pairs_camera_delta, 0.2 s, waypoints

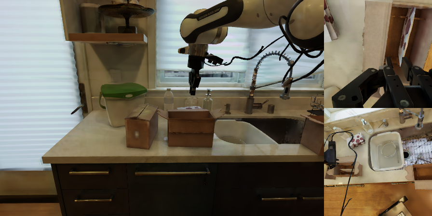R 146 -77 846, -6 93 37, 6 37 -93, 23. Camera 434, 0 -95 -30

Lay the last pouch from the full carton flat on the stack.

position x=+10 y=-3 z=-50 rotation rx=-4.0 ry=+6.6 rz=-0.9 grip=+1
